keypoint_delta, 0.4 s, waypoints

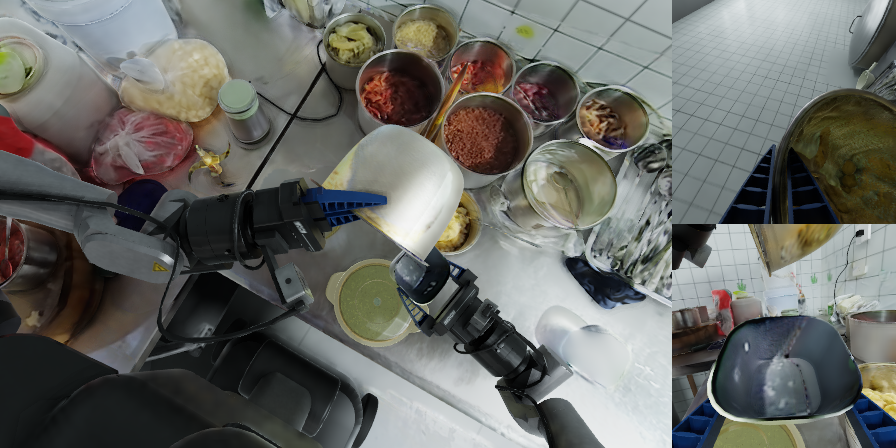R 157 711 64, -73 -4 68, 68 8 73, 89. L 48 421 123, 98 -20 8, 21 95 -24, 10. Camera 839, 0 97 23, 100 0 0

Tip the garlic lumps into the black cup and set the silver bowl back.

R433470563503505456413487420 L500500499497490503501509498
